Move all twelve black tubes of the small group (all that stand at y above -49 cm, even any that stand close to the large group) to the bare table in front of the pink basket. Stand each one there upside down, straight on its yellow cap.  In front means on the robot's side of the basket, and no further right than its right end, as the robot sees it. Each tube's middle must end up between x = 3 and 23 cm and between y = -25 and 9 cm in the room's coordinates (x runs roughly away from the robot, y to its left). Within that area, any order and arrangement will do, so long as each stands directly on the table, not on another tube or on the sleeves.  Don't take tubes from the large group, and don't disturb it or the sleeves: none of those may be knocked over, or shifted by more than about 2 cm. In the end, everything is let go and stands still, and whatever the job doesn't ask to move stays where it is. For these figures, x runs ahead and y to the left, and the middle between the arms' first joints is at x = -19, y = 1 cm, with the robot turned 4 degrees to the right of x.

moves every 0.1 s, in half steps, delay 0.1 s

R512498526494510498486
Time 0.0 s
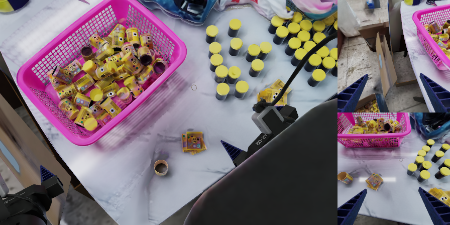C571 R538695312443561556570500572104e621631230 L422695282462560571588499548103e486658181

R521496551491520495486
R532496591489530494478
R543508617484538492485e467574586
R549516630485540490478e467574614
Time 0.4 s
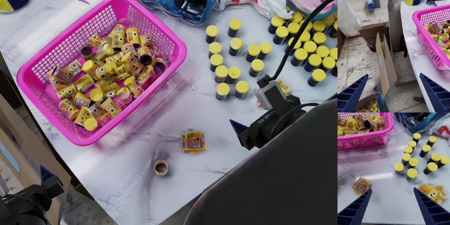C571 R546697327459570559583503555077e615640238 L422695282462560571588499548103e486658181

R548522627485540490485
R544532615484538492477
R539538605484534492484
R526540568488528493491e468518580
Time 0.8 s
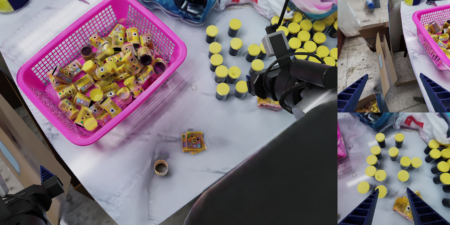C571 R556704351481579558595501530049e607651258 L422695282462560571588499548103e486658181

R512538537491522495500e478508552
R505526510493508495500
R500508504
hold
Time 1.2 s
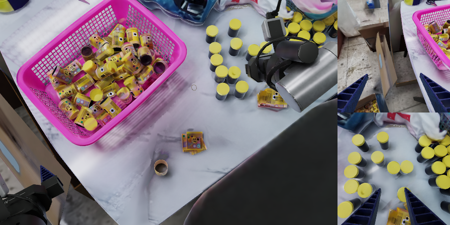C571 R557709356488582556598500521048e603653267 L422695282462560571588499548103e486658181

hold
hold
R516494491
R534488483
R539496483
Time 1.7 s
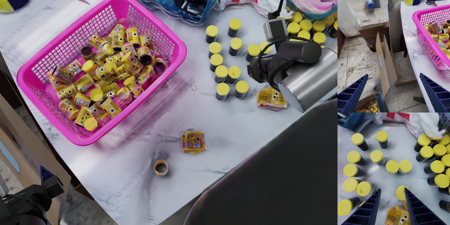C571 R561708354488582556598500522048e605652266 L422695282462560571588499548103e486658181

R531508486
R516508491
R508502497
hold
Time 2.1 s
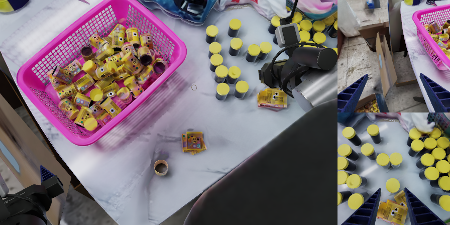C571 R565709352488582556598500521048e608651262 L422695282462560571588499548103e486658181

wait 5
R498518506
R496538511
R496546509499502502500 Le473494481
R497542507 Le462492475
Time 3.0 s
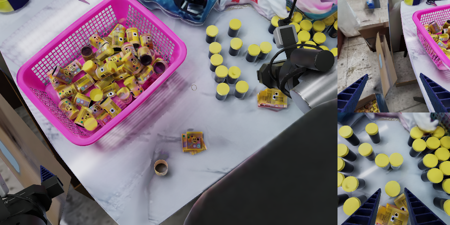C571 R564714354487582556598501521048e608651263 L422696282462560571588499548103e485658180

R500528504
R499518502e505498510
R497508501501500498470e507496511 Le474492484
R500504500499500497470 Le472492483
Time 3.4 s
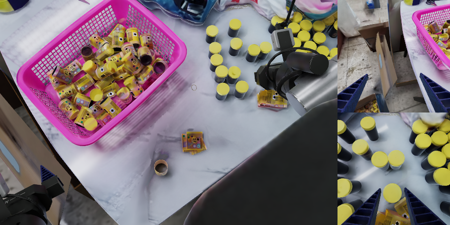C571 R564718355488582557598500521036e607651264 L422695282462560571588499548103e482658178

R498502499498500499483
R498502499500500500489
R501502498500500500489
R501504498500500500489
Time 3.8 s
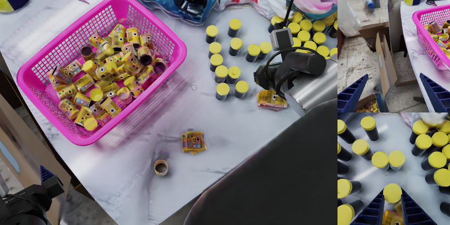C571 R564718355488582556598500521030e608651264 L422696282462560571588499548103e479657176

R501480498 L508488495504502491489
R501456498 L515476489507506481489
R499430504493504508490 L526460482510510474482
R497420503484510515490 L538454480513510466487
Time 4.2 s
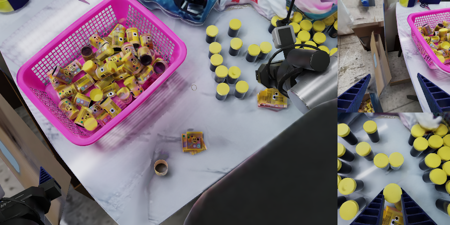C571 R564711353487584553598503520030e609650267 L426691281474560575589485543088e475655172

R484412498476514523490 L547452488514512463482
R470416484470518529490 L552458494514512463488e465476468
R447422469467520530490 L555464502513512464483
R429430456466520532490 L559470508512512464488
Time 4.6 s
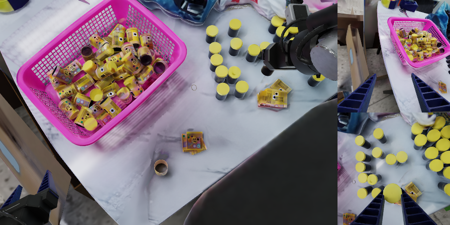C571 R558695349476591535597524503030e608649276 L438681281498555584584456531065e469651166

R417440447466518532490 L562476513512512462482
R416448445466518532490e488494536 L560478516512512462488
R411454441465518531490e498492529 L559482520512512462494
R416462438466516528490 L562484523514512463500
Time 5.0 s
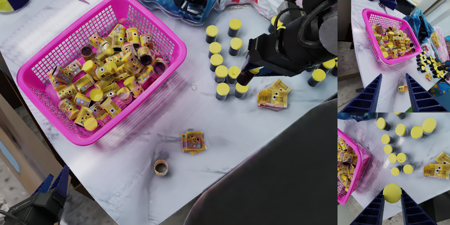C571 R541684336458590515587544479030e602650282 L452675285520543588570431518048e467651167

R410464438465516531490 L565488527512512462500
R410464438465518531490e481510493 L565490527512512462500
R410468438465520531490e494506487 L564490529514512463500
R412474434465518530490 L564494529513512460500
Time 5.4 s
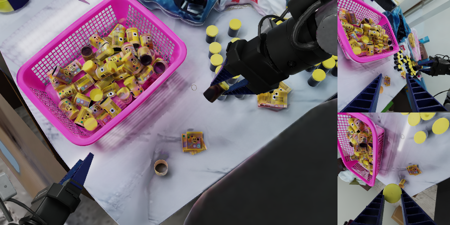C571 R521677323439579499571554455030e597652281 L466672290538525589550413503048e470654173

R410476434463518531490 L563496530513514460500
R407476435462518533490e484514458 L563496530512514462500
R412482439465516530490e497508456 L560498529512512464500
R421490442467514526490 L558500528511512466500
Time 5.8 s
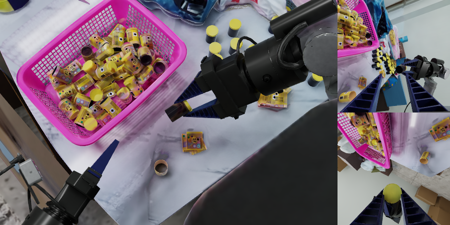C571 R502673310422562490551553432030e593656273 L479670297551503586524403489048e474657182

R439492458473512522490 L541504522506510472500e493502529
R459498474479510516490e509500478 L527504514506508479500e483498517
R481500488491506507490e522494498 L511508504502504490500
R498506495 L506506500
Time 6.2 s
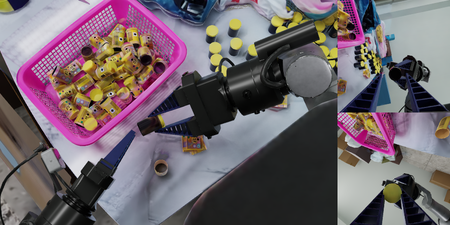C571 R493671303415550487540547422030e592657267 L485670300555491583508402484048e474658188

R500500500
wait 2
L522500509
L547498518
Re527490519 L546496515
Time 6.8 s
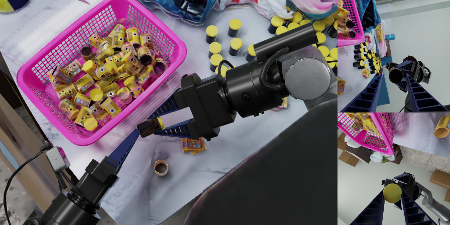C571 R493671303415551487540547422030e594656267 L490670302555491583508402484048e475658188

Re534488524 L525498507e488498491
L509500504498500499470e483496489
L506500500499502502470
L502498501501500503483
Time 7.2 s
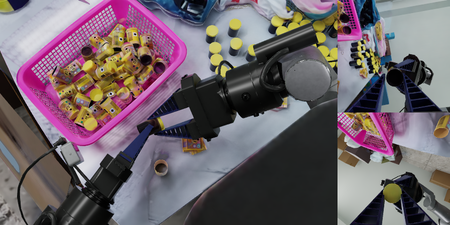C571 R493672303415551487540547422030e596655269 L493670303555491583507401485028e475658187

L500500500500500500491
L500500500500500500491
L500500500500500500491
R500500500498500499514
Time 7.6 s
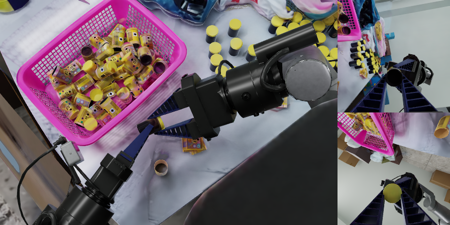C571 R493671304415551487540548422030e597655270 L493670303555491583508401485028e475658187

R500500500498500499513
R500500500500500500510
hold
hold
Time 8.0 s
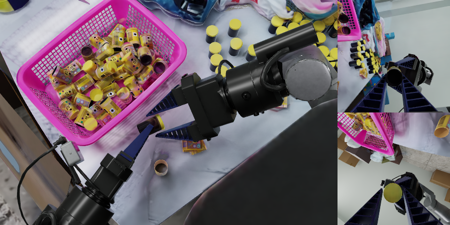C571 R493671304415551487540547421042e598655270 L493670303555491583508401485028e475658187

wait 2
R520502510 L491500495
R539502521 L482500491
R551506534509496493500 L477512500496500511490
R554508538518492486500e538478542 L481522510491502522490e451488499
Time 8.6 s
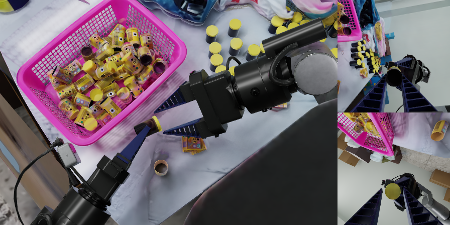C571 R500672307416552486542548423042e601653273 L490671302555494583510401486028e472657187

R554512550530486477500e534470562 L490524522489506534490e438482506
R553518557539480472500 L500530528486508542490
R549520563540478473500 L505528532487508544490
R546524565540478473500 L506530528487508546490
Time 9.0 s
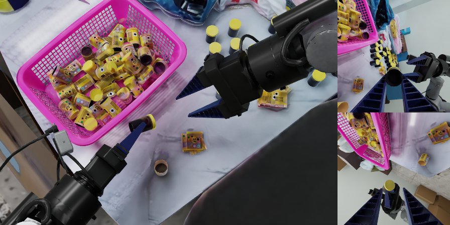C571 R511676318429570491561555443042e607647284 L488679308556519580538407496028e461654190

R542528565539478470500 L507532526487508546490
R538532564539480470500 L509530527487508544490
R535534565539480470500 L510532525486508544490
R534536562539478470500 L508532524486510544490
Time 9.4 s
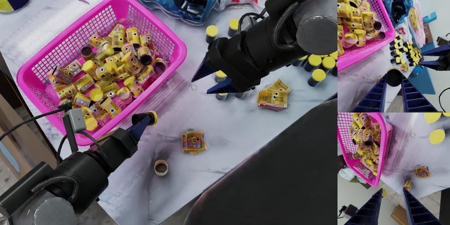C571 R519682331446584505580553470042e608641295 L489687313549546574566425504028e453650197

R530536563539478470505 L507534520486510544490
R528540562537478471505 L509536521486508544490
R526542561537478471500 L511538517486508544490
R528546562539480470500 L509538516486508544490
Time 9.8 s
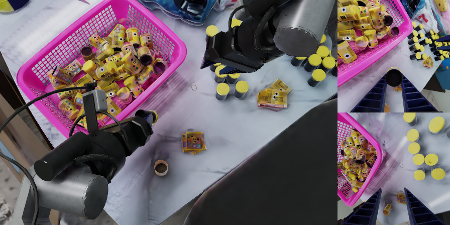C571 R526691345464590523593538498047e607637301 L489695317533568565587451507027e453648209

R524550556539478470500 L504542512485508546490
R521552551537478471500 L505544510486508544490
R516556542536480473500 L504542506484508541490
R512558535533482474500 L503540503485506539490
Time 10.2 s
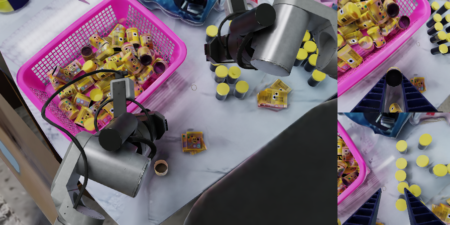C571 R531701357478586545597514520047e605638302 L490705319511583555598483506027e458647221

R505548515523484479500 L501530503489506530490
R502532507518488486500 L501522498491504522490
R497514501511494493500 L496510500495502513490e498486523
R499508497 L502504501e491488514
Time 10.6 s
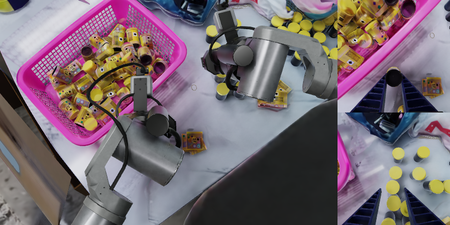C571 R532708359483582555595500530047e603640301 L490709319499587550600499504027e462645228

L495500502
hold
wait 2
R498518506 L500516500
R496536509 L500534500
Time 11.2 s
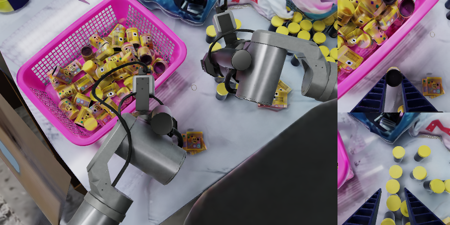C571 R531710360483581555596500530047e602641300 L490710320498587550600500503027e461644229

R500544506 L501542496
R499540508 L500538496
R500526506 L501526498e493494506
R500514504 L501516498e488490508
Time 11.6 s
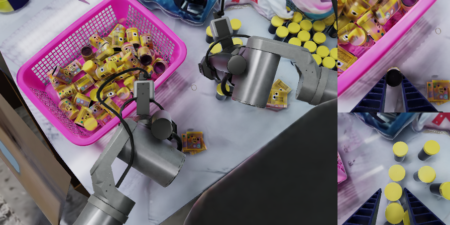C571 R531717361483582555596500529047e600643299 L490717319499587550600499504027e462645229

R499504502500500500472 L497504501502500501514
R500502500498500499472 L498502499500500500514
R500500500500500500483 L501500498500500500510
R500500500500500500489
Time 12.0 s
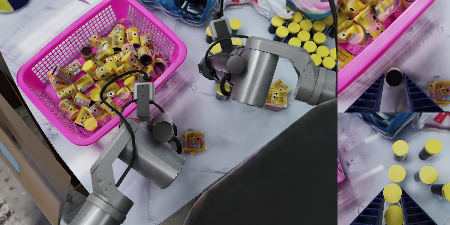C571 R531718362483582555596500529030e599643299 L490718319498587550600500504040e461644229

R501500498500500500489
R501500498500500500489
hold
R500476500 L500476500
R500454500 L500452500
R497430503491504507490 L500444504506500489500
R495420502482508514490 L501450503509498478500
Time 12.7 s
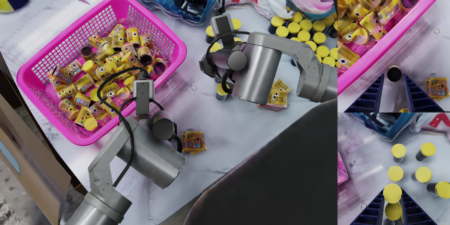C571 R531711360483584551596503528030e601640301 L490711319501586551600497504040e458643227

R492416499476516523490 L494454493513494466500
R487424484468520528490e511484511 L495450492516494457500
R479430464463522529490 L489452485516494457500e452498428
R472432449463522529490 L489448485516492457500
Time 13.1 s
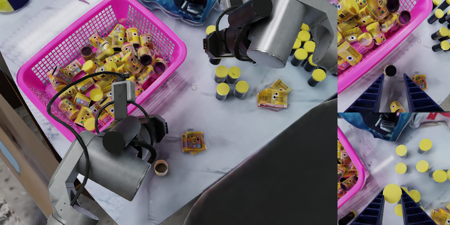C571 R529696356472590534596525511030e604637304 L489701317522577559595468506040e449643216

R467440436463520531490 L488452481517492455505
R464448433463522531490 L486454480517492455505
R462456430463522529490 L481458476516492457500
R459458427463520529490 L481456476516492457500
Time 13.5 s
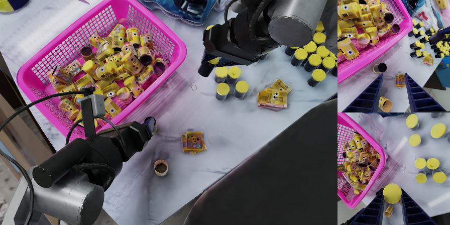C571 R521685341456589513588546485030e604639301 L488691312543558569578438504044e443642202

R460464425463522529490 L480460475514492456500
R458466424463522531490 L480462475514492456500
R454468425463520531490 L478464474514490456500
R453470427461520528490 L478464473514490456500
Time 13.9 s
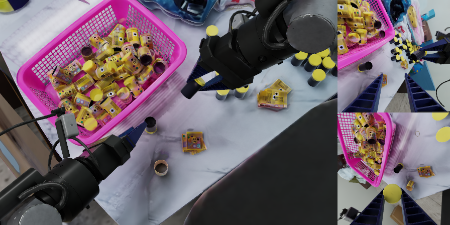C571 R511677324438578498572555458030e603645292 L485681307555533577554416498044e445644190

R449474427461522528490 L481464471515490454500
R446476428463522531490 L483462472515490454500
R446482434463520529490 L492466476512492457500
R445486441465518525490 L499468480512492462500
